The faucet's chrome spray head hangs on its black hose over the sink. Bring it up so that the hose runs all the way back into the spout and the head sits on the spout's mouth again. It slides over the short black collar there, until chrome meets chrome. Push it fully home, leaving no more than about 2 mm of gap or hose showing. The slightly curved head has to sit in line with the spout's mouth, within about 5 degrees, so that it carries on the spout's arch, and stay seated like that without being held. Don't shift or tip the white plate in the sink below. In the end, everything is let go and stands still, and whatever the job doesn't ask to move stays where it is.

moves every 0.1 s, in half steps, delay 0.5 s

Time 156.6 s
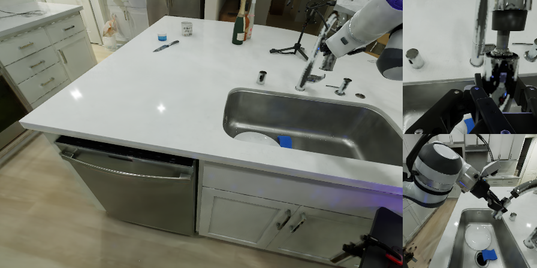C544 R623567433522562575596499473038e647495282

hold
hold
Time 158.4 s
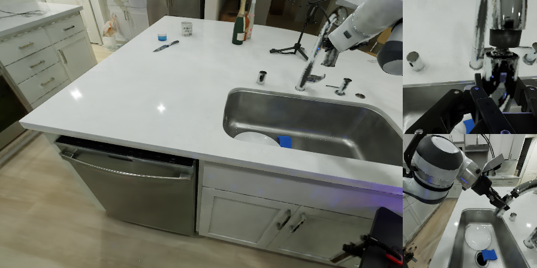C544 R624563434522563575596499473038e647495282

R504486514
R504486514
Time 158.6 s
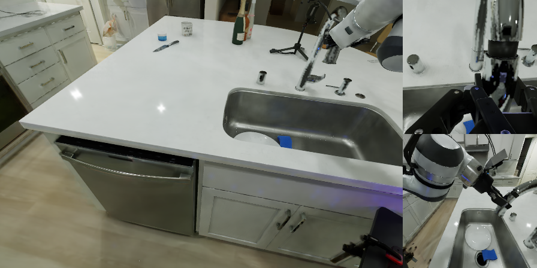C544 R624561435522563575596499473038e647495282

R504486514
R504488512
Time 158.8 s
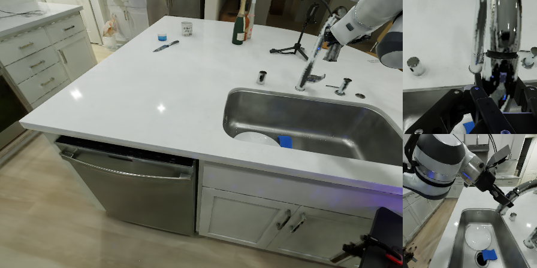C544 R625559436522563575596499473038e647495282

R502488512
R502488512
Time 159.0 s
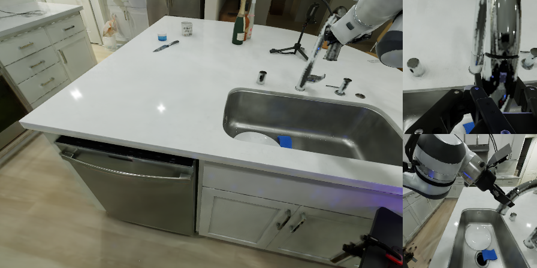C544 R625559437522563575596499472038e647495282

R502490512
R501490510
